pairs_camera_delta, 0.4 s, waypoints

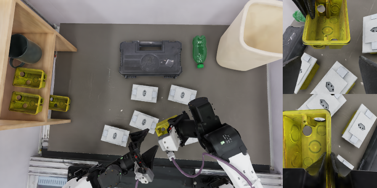R 111 110 644, -64 13 76, -43 -88 -21, 7. L 40 184 665, 86 -50 11, 43 82 38, 88. Camera 861, -6 -11 -99

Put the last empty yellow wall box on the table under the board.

R: position x=+0 y=+0 z=+0 rotation rx=+0.0 ry=-0.1 rz=-0.1 grip=-7 | L: position x=+13 y=-7 z=-10 rotation rx=+3.7 ry=+2.2 rz=+2.0 grip=+1
